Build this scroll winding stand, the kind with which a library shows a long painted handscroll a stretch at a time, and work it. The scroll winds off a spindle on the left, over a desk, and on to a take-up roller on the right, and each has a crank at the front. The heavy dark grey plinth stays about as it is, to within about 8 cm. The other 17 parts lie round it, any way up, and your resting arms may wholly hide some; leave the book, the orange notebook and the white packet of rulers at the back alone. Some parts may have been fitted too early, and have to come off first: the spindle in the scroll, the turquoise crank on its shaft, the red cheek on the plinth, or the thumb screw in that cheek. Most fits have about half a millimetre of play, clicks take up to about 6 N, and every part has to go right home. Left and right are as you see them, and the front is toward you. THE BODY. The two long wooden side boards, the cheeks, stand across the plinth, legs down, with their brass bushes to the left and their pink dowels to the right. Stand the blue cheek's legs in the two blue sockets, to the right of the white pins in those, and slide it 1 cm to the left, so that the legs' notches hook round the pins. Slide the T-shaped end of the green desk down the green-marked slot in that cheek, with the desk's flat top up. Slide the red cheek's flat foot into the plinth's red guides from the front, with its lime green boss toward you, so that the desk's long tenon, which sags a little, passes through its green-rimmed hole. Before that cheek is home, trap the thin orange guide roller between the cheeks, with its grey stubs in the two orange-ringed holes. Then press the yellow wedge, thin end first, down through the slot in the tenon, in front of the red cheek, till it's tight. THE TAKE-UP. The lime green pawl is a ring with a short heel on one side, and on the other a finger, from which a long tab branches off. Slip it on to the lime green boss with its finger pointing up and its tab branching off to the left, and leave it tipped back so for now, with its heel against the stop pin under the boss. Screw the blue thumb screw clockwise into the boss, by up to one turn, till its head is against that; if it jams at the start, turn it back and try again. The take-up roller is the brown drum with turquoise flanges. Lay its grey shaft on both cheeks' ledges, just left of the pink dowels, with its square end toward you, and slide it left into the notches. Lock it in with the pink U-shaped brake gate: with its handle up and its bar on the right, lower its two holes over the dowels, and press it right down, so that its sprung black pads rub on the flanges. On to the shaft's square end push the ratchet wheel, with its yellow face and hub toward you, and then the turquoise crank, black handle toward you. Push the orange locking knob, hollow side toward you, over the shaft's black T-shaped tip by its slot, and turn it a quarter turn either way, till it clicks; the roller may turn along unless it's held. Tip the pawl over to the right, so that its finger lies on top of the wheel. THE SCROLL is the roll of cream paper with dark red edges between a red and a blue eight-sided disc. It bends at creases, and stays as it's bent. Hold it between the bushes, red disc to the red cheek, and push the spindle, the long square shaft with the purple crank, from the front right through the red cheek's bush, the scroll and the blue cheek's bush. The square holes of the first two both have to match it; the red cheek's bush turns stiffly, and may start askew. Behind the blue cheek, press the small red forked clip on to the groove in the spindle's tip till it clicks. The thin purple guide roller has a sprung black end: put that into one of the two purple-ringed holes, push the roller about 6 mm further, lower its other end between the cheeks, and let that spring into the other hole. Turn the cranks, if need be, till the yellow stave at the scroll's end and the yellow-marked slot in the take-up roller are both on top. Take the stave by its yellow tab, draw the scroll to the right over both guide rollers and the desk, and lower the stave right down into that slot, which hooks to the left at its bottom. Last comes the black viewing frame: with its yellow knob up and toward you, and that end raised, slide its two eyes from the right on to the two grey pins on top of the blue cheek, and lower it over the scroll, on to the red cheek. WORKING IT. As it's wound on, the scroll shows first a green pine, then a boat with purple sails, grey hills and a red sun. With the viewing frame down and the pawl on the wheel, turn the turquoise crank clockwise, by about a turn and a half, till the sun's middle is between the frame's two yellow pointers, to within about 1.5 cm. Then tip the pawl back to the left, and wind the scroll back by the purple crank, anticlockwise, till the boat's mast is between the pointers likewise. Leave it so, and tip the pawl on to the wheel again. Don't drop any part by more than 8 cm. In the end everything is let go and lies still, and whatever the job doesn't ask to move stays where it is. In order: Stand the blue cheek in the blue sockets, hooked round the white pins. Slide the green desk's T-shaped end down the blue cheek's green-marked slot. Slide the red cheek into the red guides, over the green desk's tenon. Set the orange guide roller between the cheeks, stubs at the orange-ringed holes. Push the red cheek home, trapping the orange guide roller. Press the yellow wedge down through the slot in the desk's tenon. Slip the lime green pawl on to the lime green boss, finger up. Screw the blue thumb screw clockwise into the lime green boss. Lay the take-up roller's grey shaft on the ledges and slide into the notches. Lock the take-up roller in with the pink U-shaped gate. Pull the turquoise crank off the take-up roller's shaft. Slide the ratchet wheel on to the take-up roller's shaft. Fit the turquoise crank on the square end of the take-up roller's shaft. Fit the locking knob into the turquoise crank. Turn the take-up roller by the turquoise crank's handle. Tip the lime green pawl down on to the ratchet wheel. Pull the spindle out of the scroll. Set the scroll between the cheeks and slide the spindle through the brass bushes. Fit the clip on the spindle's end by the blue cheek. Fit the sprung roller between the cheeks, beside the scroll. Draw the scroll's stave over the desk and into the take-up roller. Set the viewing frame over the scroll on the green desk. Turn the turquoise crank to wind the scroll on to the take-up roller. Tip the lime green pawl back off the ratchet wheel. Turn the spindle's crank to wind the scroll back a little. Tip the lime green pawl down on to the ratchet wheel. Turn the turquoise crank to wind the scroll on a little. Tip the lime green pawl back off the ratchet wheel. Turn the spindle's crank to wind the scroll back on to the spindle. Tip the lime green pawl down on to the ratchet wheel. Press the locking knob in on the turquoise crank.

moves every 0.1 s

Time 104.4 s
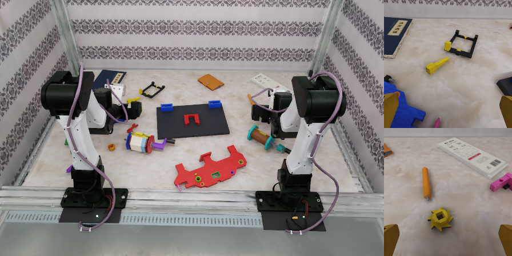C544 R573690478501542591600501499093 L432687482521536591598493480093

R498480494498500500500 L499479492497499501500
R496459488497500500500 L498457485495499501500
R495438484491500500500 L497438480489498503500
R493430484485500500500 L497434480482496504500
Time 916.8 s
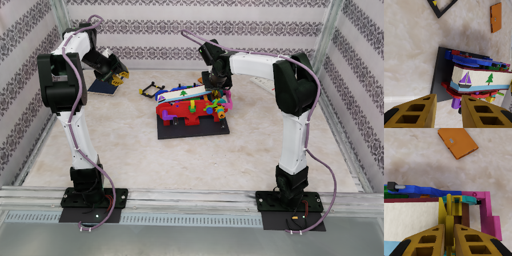C544 R518668485494577564599496514007 L436658479552578534574439527020

R507501501500497498495
R506502500499498498495
R507503500499499498495
R509504499498499497495
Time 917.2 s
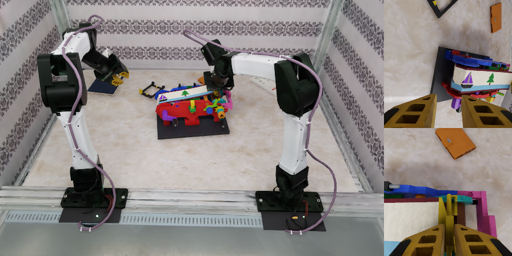C544 R520668485494577564599496513007 L436658479552578534574439527020

R511505499498500497495
R509504499498500497495
R508503499498500497495
R506502499498499497495
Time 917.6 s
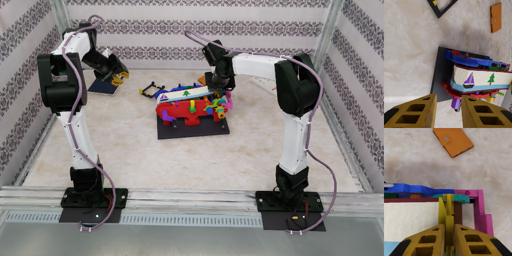C544 R521669485495577564599496513007 L436658479552578534574439527020

R506502499499499497495
R506502499498499497494
R506502499498499497494
R505502499
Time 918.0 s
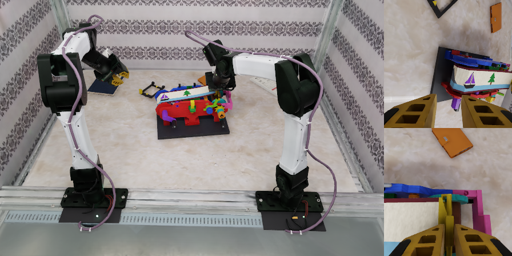C544 R521669485495577564599495513007 L436658479552578534574439527020

R504502499
R503501498
R501501498
hold
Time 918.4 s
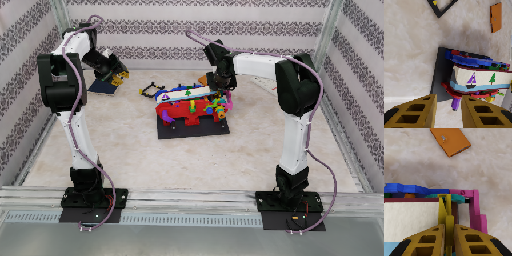C544 R522669485496577563599494513007 L436658479552578534574439527020

hold
hold
hold
hold
hold
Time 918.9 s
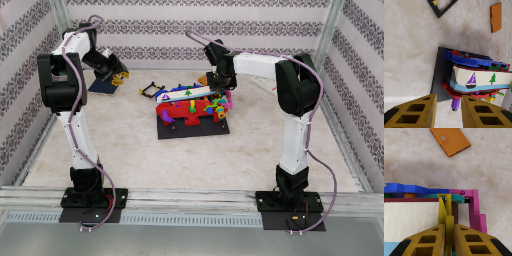C544 R522669485496577563599494513007 L436658479552578534574439527020

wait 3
R498503500
R496504500
R495505500
R494506500
R495507500
R495507499
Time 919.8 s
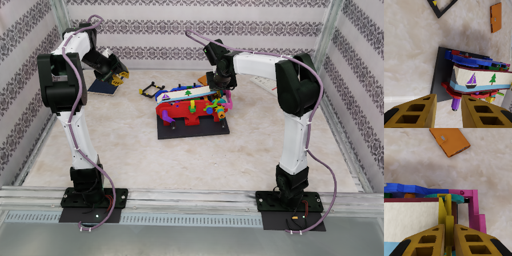C544 R522669485497577563599494513007 L436658479552578534574439527020

R495507499
R495507499
R495507500
R495507500
R495507500
R495507500
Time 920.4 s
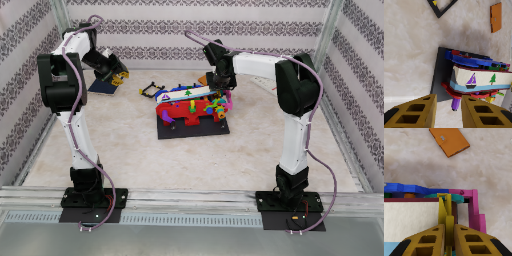C544 R522669485497577563599493513007 L436658479552578534574439527020

R496506500
R496505500
R496503500
R496502500
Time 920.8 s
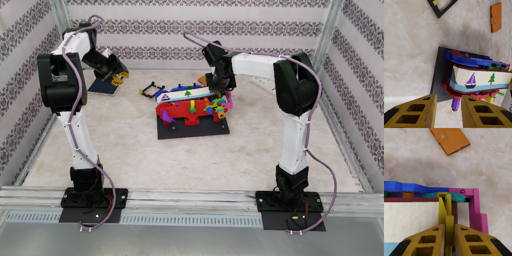C544 R522670485498578563599492513007 L436658479552578534574439527020

R497501500
R497501500
R498500500
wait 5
R496497500500500500494
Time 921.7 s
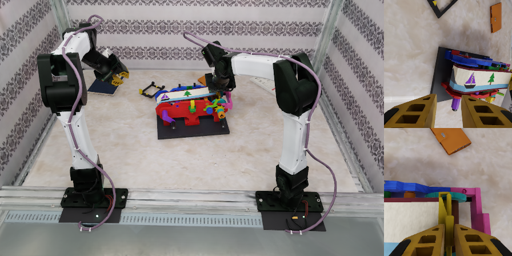C544 R522670485498578563599493513007 L436658479552578534574439527020

R493494500500500499494
R494494500
R498495499
R503498499
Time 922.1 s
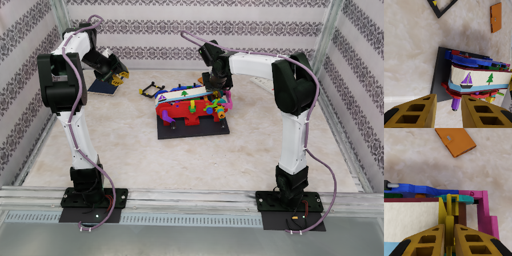C544 R519669485496577563599494514007 L436658479552578534574439527020

R505499499
R505499499
R504499499
R504499499
R504499499
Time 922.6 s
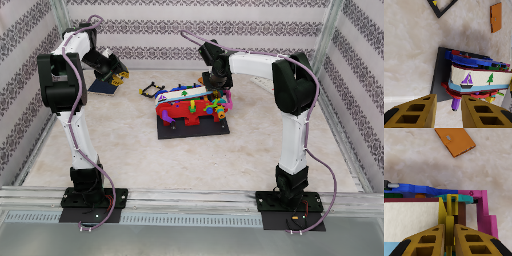C544 R519669485496578563599494513007 L436658479552578534574439527020

R503501499
R503501499
R503501500
R503501500
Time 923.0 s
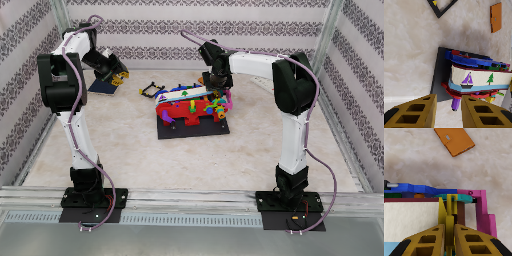C544 R519669485497578563599493513007 L436658479552578534574439527020

R502501500
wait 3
R501503500
R502506500
R502508500
R502508500
R502508500
R502508500
R502508500
R501506500
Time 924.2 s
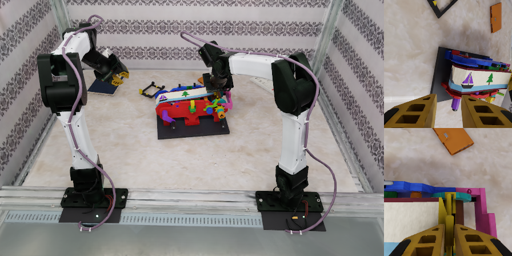C544 R520670485498578563599492512007 L436658479552578534574439527020

R500503501
hold
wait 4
R500500500501500500494
R501500500
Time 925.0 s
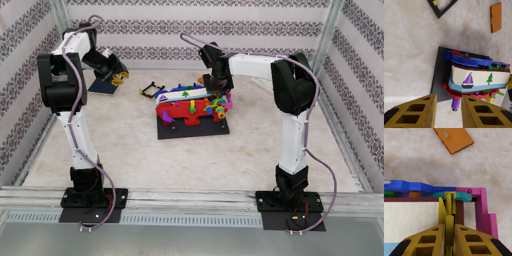C544 R520671485498578563599492513007 L436658479552578534574439527020

hold
R501497501
R501497501
R501497500
R501497500
R501497500
R501497500
R500497500
R500497500
R500497500
R501497500
R501497500
R501497500
R500497500
R500497500
R500497500
R501497500
R501497500
R500497500
R500498500
R500497500
R501498500
R500498500
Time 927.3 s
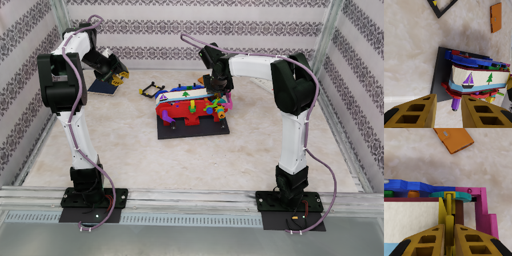C544 R520671485498578563599492513007 L436658479552578534574439527020

R500498500
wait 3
R501501501
R501502501500500499494
R501503501
R500504501
R501507500
R501510499501500499494
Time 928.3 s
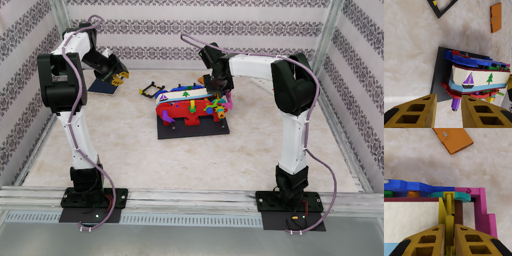C544 R520672485499578563599491513007 L436658479552578534574439527020

R501510499
R501510499499500501494
R502512498496500501494
R502513498494500500494
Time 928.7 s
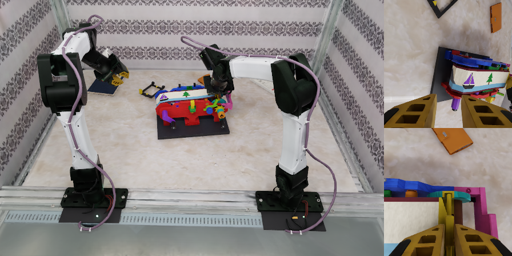C544 R521672485498577564599491513007 L436658479552578534574439527020

R500515497493500498494
R500514497495500497494
R499514497497500495494
R499513498498499497494
R502514498499500499494
R502515498497500500494
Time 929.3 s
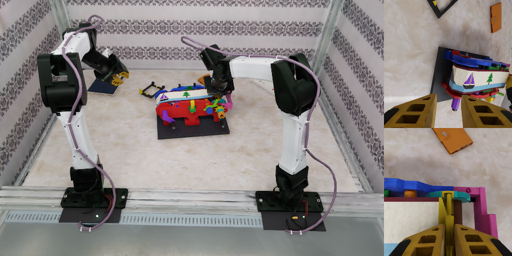C544 R521673485499577564599491513007 L436658479552578534574439527020

R502514498496500501494
R501510498496500500494
R499510497496500498494
R499510497496500498494
R499510497496500498494
R501510498496500498494
R501510498496500498494
R500509498496500499494
R500509499497500499494
